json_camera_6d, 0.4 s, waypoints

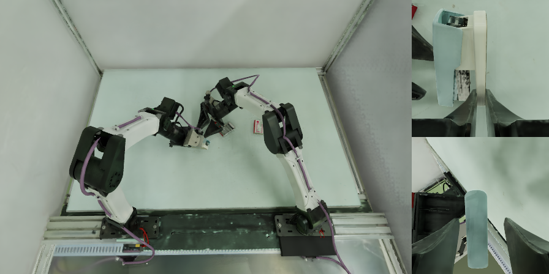R -17 -22 926, -78 53 34, 59 41 70, 52. L -65 30 907, 65 40 64, -31 92 -26, 9. Camera 867, -1 -48 -88
{"right": {"position": [-0.017, -0.022, 0.926], "rotation": [-0.233, -0.742, 0.629, 0.587, 0.408, 0.699], "gripper": 0.052}, "left": {"position": [-0.065, 0.030, 0.907], "rotation": [0.694, 0.026, -0.719, -0.306, 0.915, -0.262], "gripper": 0.009}}

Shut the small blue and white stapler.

{"right": {"position": [-0.047, -0.004, 0.931], "rotation": [-0.236, -0.751, 0.616, 0.586, 0.395, 0.707], "gripper": 0.051}, "left": {"position": [-0.066, 0.031, 0.907], "rotation": [0.697, 0.025, -0.716, -0.307, 0.914, -0.267], "gripper": 0.000}}
